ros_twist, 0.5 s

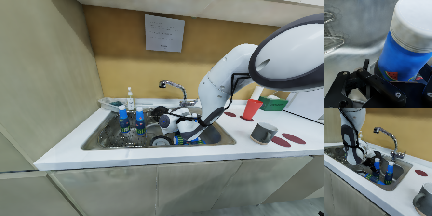R 718 139 -95, 61 -51 -61, -63 -78 2, 87. Camera 122 382 379, 89 -13 -43, -12 -99 5

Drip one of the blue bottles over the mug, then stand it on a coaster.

twist: {linear: {x: -0.001, y: 0.001, z: 0.001}, angular: {x: 0.00, y: 0.00, z: 0.00}}
gripper: {position: 0.088}
